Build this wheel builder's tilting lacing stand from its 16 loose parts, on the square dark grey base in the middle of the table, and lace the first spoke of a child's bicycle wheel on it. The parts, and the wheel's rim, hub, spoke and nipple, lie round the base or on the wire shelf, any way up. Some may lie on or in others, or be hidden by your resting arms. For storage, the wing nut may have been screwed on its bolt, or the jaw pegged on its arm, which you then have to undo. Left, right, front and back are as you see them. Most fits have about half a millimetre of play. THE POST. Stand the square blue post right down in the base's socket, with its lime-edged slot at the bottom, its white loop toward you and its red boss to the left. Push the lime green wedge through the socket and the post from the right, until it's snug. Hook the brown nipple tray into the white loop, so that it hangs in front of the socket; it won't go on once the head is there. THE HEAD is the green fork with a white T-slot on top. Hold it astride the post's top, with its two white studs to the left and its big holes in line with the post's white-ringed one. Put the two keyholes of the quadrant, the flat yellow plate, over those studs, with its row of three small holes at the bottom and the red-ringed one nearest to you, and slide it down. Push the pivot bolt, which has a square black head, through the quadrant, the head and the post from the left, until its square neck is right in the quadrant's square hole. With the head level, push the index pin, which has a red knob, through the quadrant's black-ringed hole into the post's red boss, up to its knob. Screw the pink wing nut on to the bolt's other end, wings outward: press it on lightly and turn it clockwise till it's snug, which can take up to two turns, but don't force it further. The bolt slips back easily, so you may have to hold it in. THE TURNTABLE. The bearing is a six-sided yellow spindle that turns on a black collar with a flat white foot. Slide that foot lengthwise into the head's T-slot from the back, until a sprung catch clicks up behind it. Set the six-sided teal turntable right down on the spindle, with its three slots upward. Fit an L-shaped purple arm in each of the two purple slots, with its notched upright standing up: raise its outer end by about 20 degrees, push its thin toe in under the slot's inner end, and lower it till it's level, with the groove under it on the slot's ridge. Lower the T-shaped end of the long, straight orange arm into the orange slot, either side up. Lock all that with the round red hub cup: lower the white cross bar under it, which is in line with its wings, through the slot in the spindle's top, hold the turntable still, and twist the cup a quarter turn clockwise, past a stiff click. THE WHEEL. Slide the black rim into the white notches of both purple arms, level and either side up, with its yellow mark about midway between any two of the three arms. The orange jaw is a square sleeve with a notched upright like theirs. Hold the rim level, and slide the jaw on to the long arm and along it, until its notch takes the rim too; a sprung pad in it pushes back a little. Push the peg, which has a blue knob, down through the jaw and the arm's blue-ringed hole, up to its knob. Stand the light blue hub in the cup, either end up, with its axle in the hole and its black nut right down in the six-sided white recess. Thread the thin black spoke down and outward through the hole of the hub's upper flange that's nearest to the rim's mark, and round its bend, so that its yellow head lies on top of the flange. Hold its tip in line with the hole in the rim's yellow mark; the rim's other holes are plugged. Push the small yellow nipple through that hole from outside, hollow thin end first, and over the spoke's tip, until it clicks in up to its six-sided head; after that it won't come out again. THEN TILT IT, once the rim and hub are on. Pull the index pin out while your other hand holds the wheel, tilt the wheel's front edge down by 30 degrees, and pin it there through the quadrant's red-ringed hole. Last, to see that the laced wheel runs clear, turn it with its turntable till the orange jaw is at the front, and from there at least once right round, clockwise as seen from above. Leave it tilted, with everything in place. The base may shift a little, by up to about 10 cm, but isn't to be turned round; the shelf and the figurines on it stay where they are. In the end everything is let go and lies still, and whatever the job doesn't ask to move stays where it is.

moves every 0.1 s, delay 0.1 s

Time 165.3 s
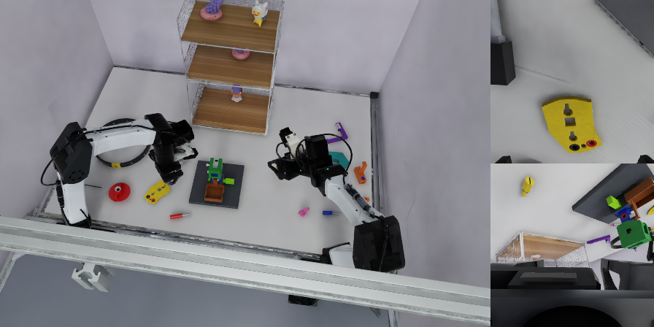C557 R526757420444561556420479443069 L435780420491600498553503415077

R537505461488514481500 L474518486487490512500
R535502465490512484500 L479511487491494509500
R531499470492511486500 L483504487493496507500
R523496478495508490500 L483502487494497507500
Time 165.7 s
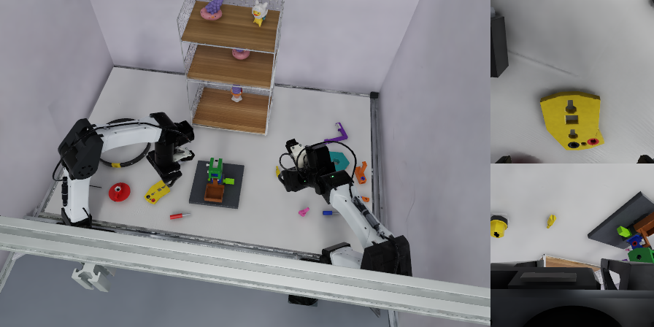C557 R535760409461575554412489453069 L432785419485598489559500419077

R519494482496507492500 L483502488494497507500
R516492485498506493500 L483502488494497507500
R514490486499505494500 L484502489495498506500
R513488487500505495500 L487503491496498505500
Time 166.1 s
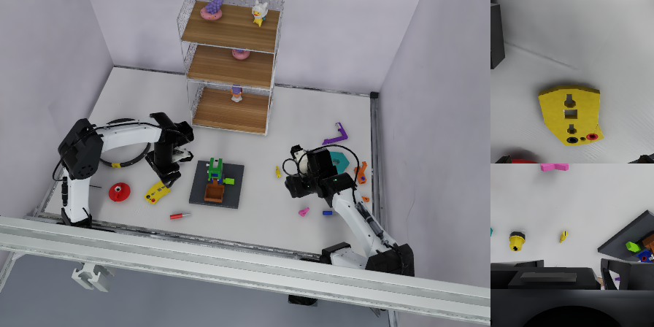C557 R540762404471580552409495458069 L430785418482597486560500420077

R512488488500504496500 L492502495497499503500
R511488489500504496500 L497500498
R511489490500504496500
R510489490500504497500
